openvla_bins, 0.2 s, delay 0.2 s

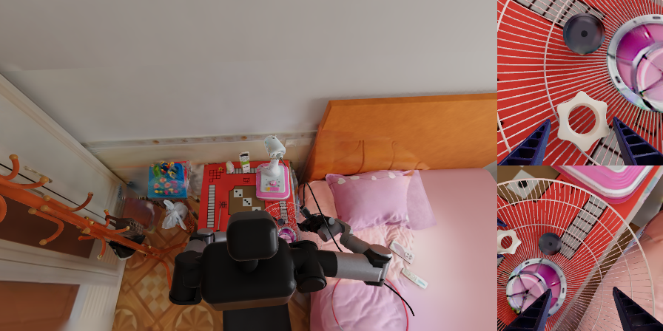R 321 333 1359, -34 3 94, 80 -53 30, 64. L 131 421 1465, 48 12 87, 58 70 -42, 65. Camera 1511, -2 -51 -86

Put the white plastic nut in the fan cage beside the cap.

128 128 128 128 128 128 158 126 119 114 128 128 128 163
